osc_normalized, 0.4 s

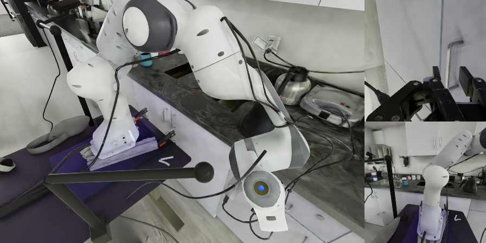R 239 -618 -76, 53 -5 -84, 84 -1 54, 31. Camera -181 -624 549, 50 56 -67, 74 -67 0

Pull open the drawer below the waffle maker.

[0.031, -0.047, -0.054, -0.033, -0.065, -0.010, 0.28]
